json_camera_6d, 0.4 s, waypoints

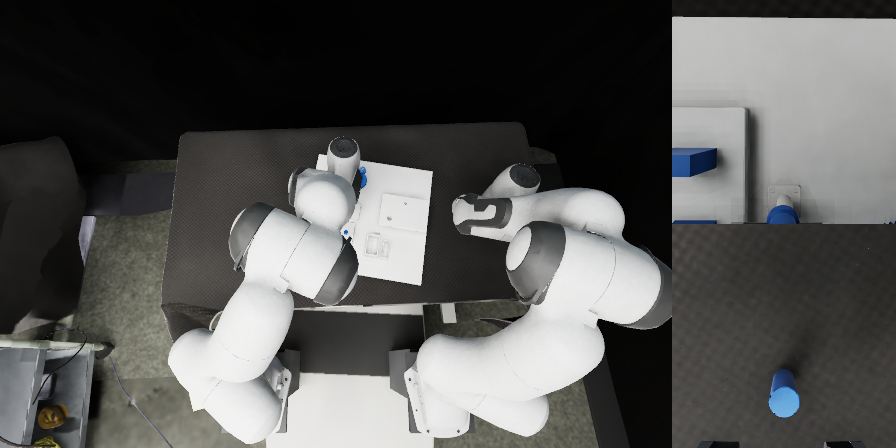R 435 -18 1159, 1 33 94, 99 15 -6, 35. L 22 -99 1228, 1 32 95, 18 -93 32, 12. Camera 1173, 0 -32 -95
{"right": {"position": [0.435, -0.018, 1.159], "rotation": [0.162, -0.931, 0.326, 0.987, 0.151, -0.060], "gripper": 0.035}, "left": {"position": [0.022, -0.099, 1.228], "rotation": [-0.984, -0.163, 0.065, 0.175, -0.933, 0.315], "gripper": 0.012}}

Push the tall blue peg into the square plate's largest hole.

{"right": {"position": [0.437, -0.014, 1.198], "rotation": [0.172, -0.932, 0.320, 0.985, 0.161, -0.060], "gripper": 0.036}, "left": {"position": [0.022, -0.100, 1.229], "rotation": [-0.984, -0.165, 0.067, 0.177, -0.932, 0.317], "gripper": 0.000}}
